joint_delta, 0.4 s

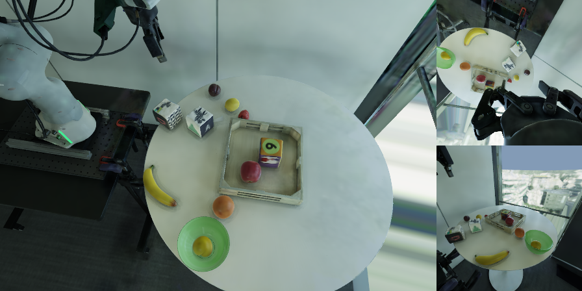R joints 11 -41 2 -149 6 121 -10, 378 103 376, 19 12 -98, -36 93 4, 88. Camera 638 -479 874, -8 51 -86, 99 17 1

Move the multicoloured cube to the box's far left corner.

R515665445581484556348500
